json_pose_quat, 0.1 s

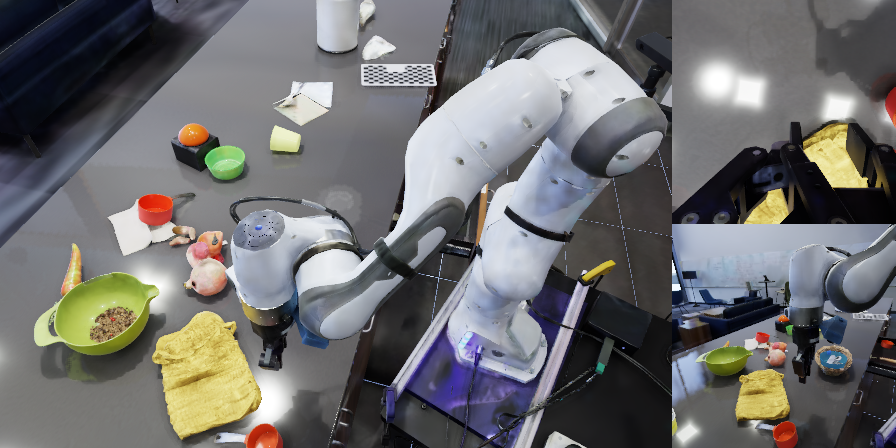R 277 372 132, 0 0 -100, -46 89 0, 34. Camera -40 652 928, 38 -56 -73, -83 -56 0
{"arm": {"position": [0.277, 0.372, 0.132], "rotation": [0.001, -0.237, 0.971, 0.002], "gripper": 0.034}}

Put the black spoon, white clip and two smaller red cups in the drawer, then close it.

{"arm": {"position": [0.263, 0.437, 0.129], "rotation": [0.001, -0.241, 0.971, -0.003]}}
